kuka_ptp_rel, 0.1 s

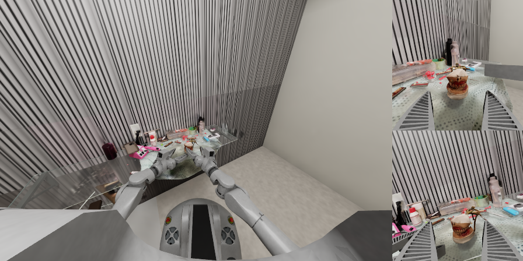R joints -90 -14 -29 -101 23 -4 -7, 361 41 103, 90 42 -12, 39 -89 -24, 99. L joints 95 13 0 -98 -7 7 -28, 370 137 61, 86 -47 -21, -48 -88 0, 104. Base. Camera -234 25 594, 86 0 -50, 0 -100 0

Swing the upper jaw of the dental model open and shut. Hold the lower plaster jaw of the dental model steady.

END
